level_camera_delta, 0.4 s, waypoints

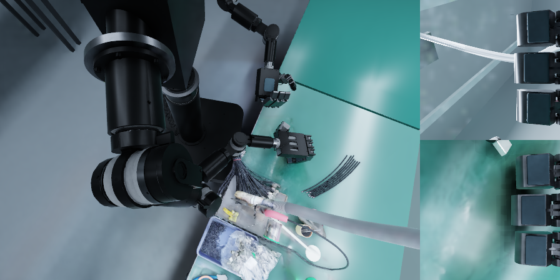R 359 908 275, -17 99 0, -76 -13 64, 25, tips -111 -69 128, -98 -98 124, -73 -115 125, -51 -134 119. L 347 740 465, 40 -78 -48, -61 16 -77, 24, tips -112 70 128, -97 97 125, -74 117 125, -50 134 117. Base. Camera 920, 0 95 32, 100 0 0

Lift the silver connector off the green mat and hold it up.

R500504500500500500499i500500500m500500500r500500500 L500500500500500500499t500500500i500500500 B500500500
